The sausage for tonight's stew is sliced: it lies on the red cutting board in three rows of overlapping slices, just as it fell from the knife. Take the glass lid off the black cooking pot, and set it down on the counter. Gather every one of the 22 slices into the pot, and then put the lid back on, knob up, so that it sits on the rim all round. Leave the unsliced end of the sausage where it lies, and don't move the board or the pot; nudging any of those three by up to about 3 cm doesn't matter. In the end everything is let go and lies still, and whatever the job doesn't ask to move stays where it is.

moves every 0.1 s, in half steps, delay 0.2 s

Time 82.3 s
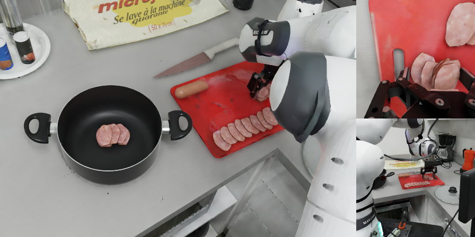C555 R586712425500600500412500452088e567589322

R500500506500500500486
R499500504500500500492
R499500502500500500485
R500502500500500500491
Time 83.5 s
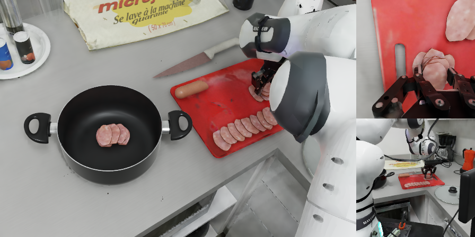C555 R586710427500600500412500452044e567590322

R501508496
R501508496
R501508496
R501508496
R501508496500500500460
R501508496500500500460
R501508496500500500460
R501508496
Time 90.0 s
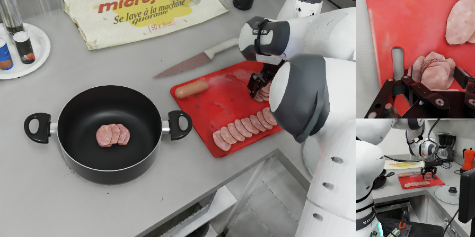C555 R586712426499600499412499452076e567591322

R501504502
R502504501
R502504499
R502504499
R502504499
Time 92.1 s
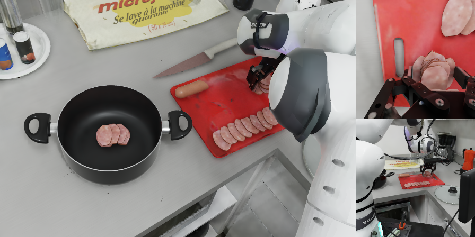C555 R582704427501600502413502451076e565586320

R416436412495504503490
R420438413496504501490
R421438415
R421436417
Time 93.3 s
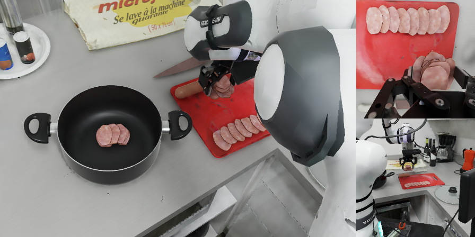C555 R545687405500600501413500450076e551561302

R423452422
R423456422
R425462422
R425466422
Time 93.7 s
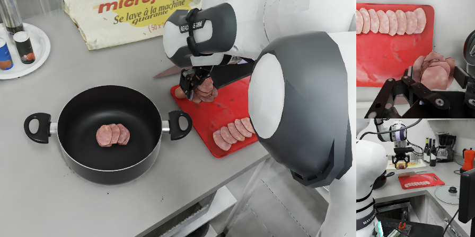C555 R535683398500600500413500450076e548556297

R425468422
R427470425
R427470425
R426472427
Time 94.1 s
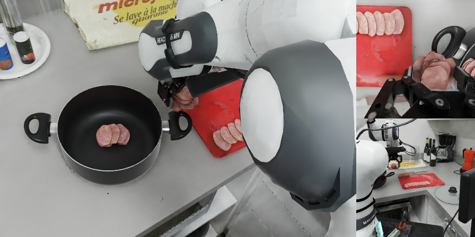C555 R520681389499600500413499450076e545553292

R430472428
R430472428
R430472428
R432472430
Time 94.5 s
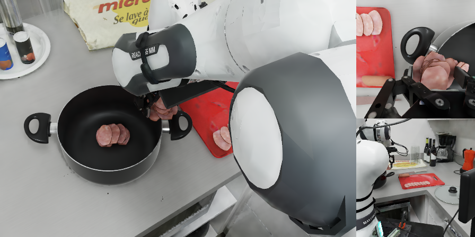C555 R508681381499600500413499450076e542551288

R432476430
R432482430
R437486434
R454514447
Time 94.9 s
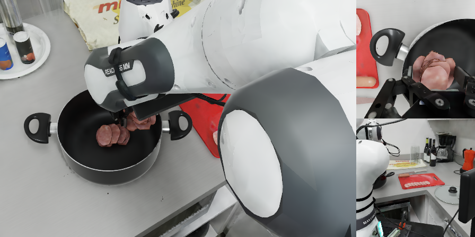C555 R495681373499600500413499450076e539550285

R472538457
R487556470
R497574481
R503580488
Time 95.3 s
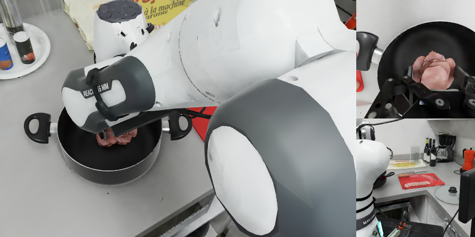C555 R486683367498600500413498451076e537550284

R505578495
R507556498
R506544500
R504532501
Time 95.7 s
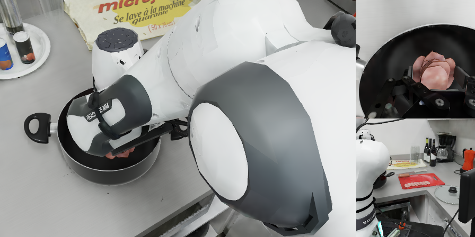C555 R485698364498600500413498451076e534554292

R503524503
R503520505
R503514505
R502510507
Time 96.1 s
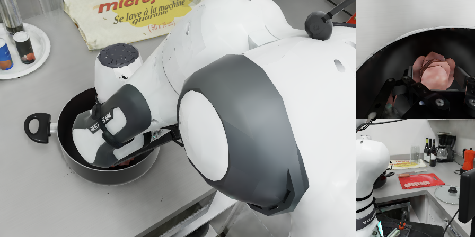C555 R486705364498600500413498451076e533558296

R502508507
R502506507
R502508507
R503504505
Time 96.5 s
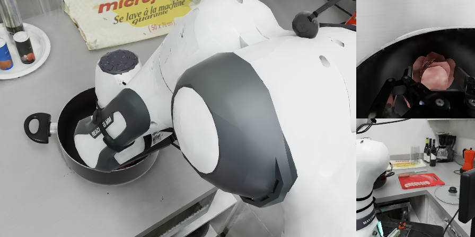C555 R486709364498600500413498451076e532560298

R503498505
R503492505
R502488507501502496514
R502486507501502496512
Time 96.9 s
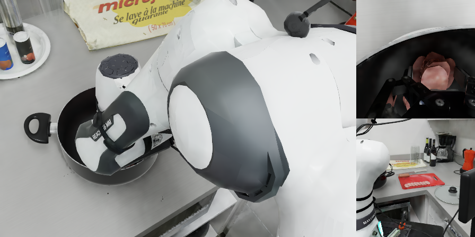C555 R486711364498600500413498451076e531561300

R503488503499500496512
R504490499499500496506
R507492496
R506494493
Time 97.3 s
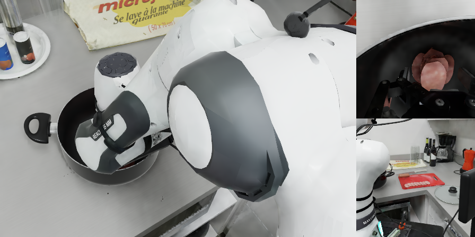C555 R485711365499600501413499451088e531561300

R506494493
R503494495
R503494497
R501496496
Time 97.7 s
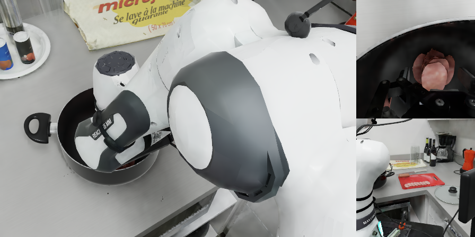C555 R486710365500600500413500451087e531561300

hold
hold
R501502496
hold
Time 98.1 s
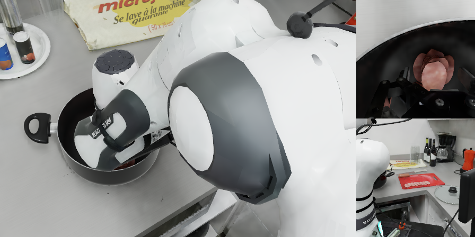C555 R486710365500600500413500451087e531561299

hold
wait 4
R499466502
R499432502
R500390500
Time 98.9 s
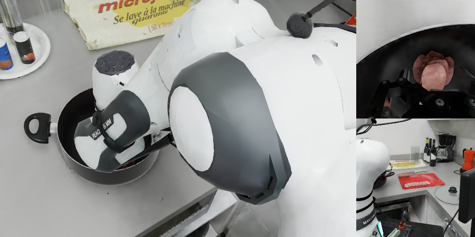C555 R486710364501600500413500451087e531560298

R500358494
R506350493
R513356491
R539394500495498503500
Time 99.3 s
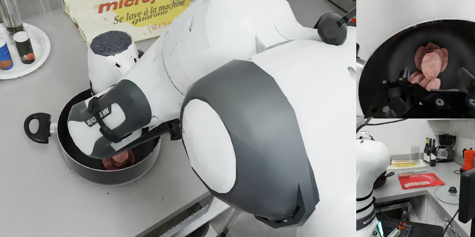C555 R486696366502600501412502452087e534555291

R561430510495496505500
R572460517495496505500
R581486523495496505500
R582498528495496505500
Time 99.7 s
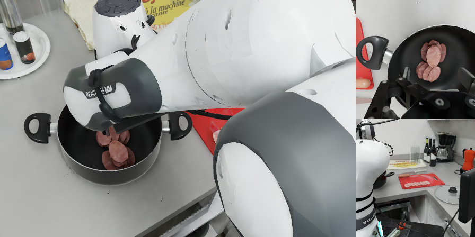C555 R491678367502600502412503453087e538548280

R579504529497496505500
R579506531497496505500
R581504532497496505500
R576504533496496507500
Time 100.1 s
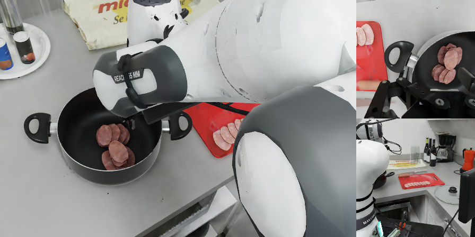C555 R505677372503600501412503453087e541547279

R577506537498496508500
R579506539498496508500
R576506543498496506500
R575510547498496506500
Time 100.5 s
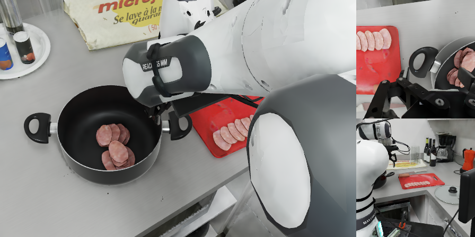C555 R519677376503600500412503453087e544547280

R574514550498494508500
R573520552498494508500
R574528555497494510500
R574534557495496511500
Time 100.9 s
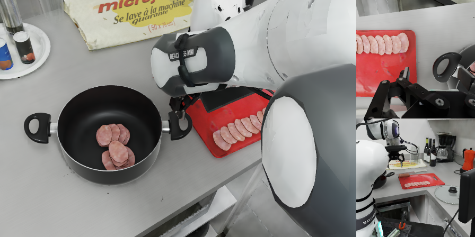C555 R532677380503600500412503453087e547548281

R572536556494496513500
R573542559494494515500
R574544557494494515500
R572546556494494515500
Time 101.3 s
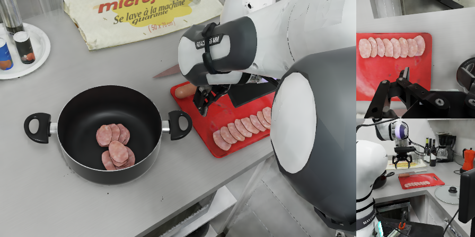C555 R545680384501600499412501453087e550550286

R572548556494494515500
R574548557493494517500
R572548556493494517500
R574550557493496517500
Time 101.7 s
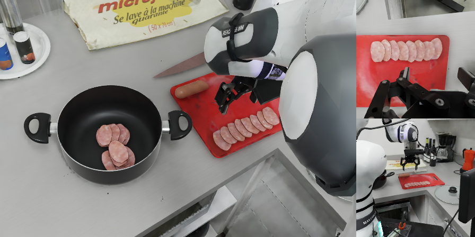C555 R557684389497600497412496452087e554553292

R576550557494496515500
R574552557494494515500
R547542548494494513500
R540542544496494514500
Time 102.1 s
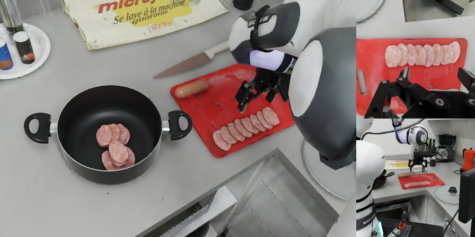C555 R570689394493600494412491452087e559559299

R532542542496496514500
R531540539496496514500
R528538534499496512500
R523538531499496512500
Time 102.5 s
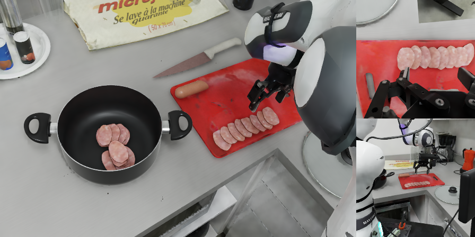C555 R577693398490599492413488452087e563564304

R516540527499496510500
R510538523499496510500
R508536523500496508500
R509536521500496508500
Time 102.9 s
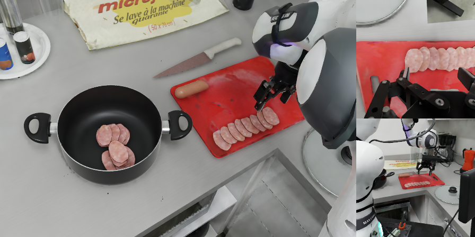C555 R581696400489599491413486452087e565567307

R509534521502496509500
R509534519502496509500
R508530519502496509500
R505526520502496509500
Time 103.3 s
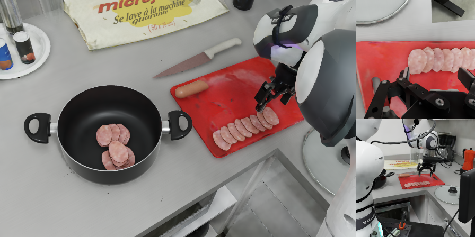C555 R582698401489599491413486452087e566569309

R501524519502496509500
R499522518502498509500
R498520516502498509500
R498520514502498509500
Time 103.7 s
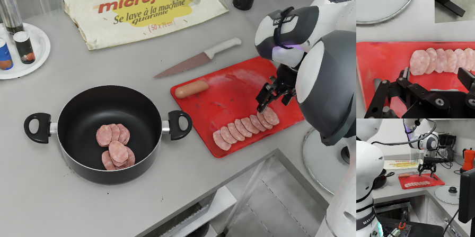C555 R584699401489599491414486452087e567570310

R499518512500498506500
R500514508
R498508506
hold
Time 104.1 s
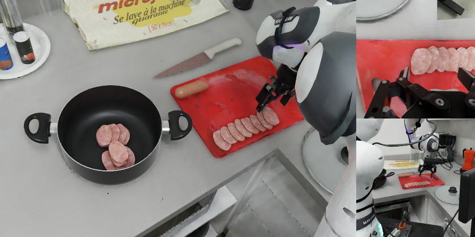C555 R584701402486599491414484451087e567572311

R498496499
R497494497
R497494497
R497496495
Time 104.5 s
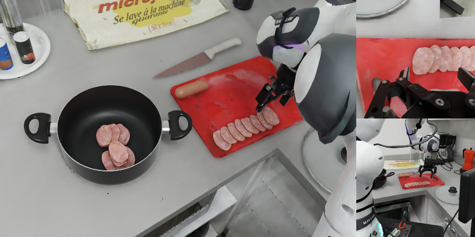C555 R584702404485599491415483451087e568573312

R499496496
R499496496
R499496496
R499496496
R499496496
R502512492
R504524491
R506530491
R508536494
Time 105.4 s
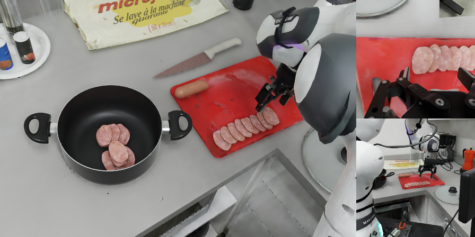C555 R583702403485598491415483451087e568573312

R508536500
R507538504
R507538506
R506534508
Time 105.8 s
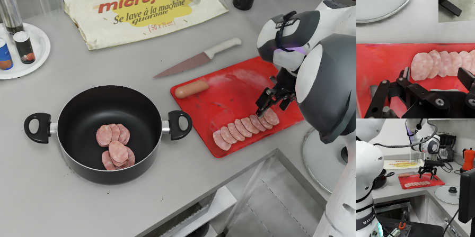C555 R584705401485598489414481452087e568574312

R506534510
R506534510507500498500
R505530512507500498500
R505526512
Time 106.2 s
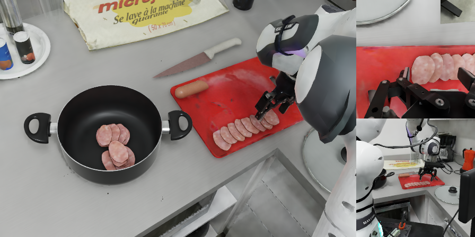C555 R584707400485598489414481452087e569575313

R503520511
R503518511
R503516511
R503516511
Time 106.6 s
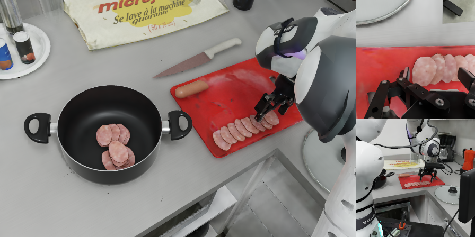C555 R584709400485598489414482452087e569576313

R502516507
R501512504
R501506502
hold
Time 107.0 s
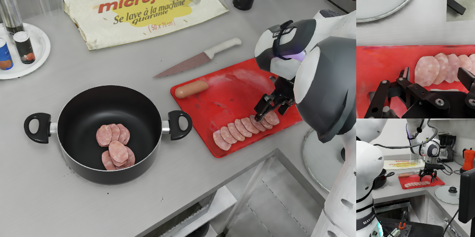C555 R585711402485599491414483452087e569576314

hold
R500498494
R500500485
R489500480
R480500474
R469500469
